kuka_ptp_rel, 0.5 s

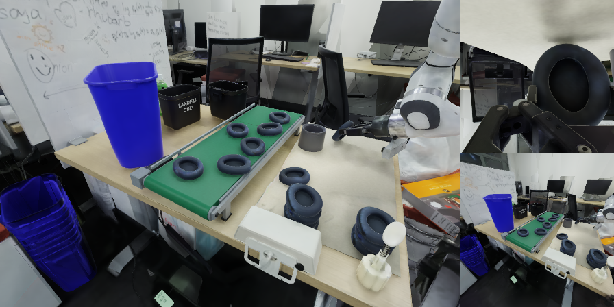R joints -9 48 -30 -111 132 121 -142, 637 -346 68, 90 6 -44, -6 100 2, 76. Camera 180 481 465, 72 -45 -53, -53 -85 0

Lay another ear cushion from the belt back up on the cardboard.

PTP_REL {A1 0.04, A2 0.13, A3 -0.03, A4 0.00, A5 0.38, A6 -0.27, A7 -0.38}
GRIP(55.2)
